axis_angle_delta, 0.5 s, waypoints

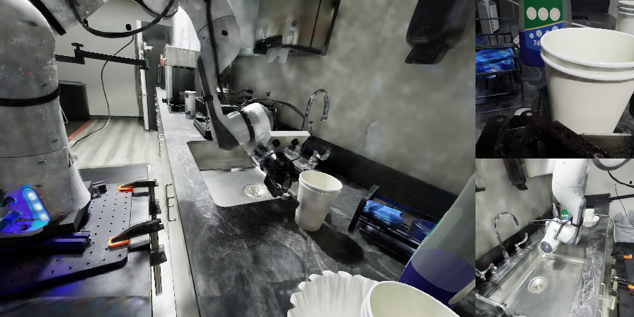R 536 -230 56, 2 -98 -19, -100 -3 2, 88. Camera 205 -476 299, 42 82 -39, 90 -41 11

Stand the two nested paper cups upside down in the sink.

position: -0.1 -0.7 -0.1; rotation: -0.40 -0.90 0.18 1.5; gripper: 8.7
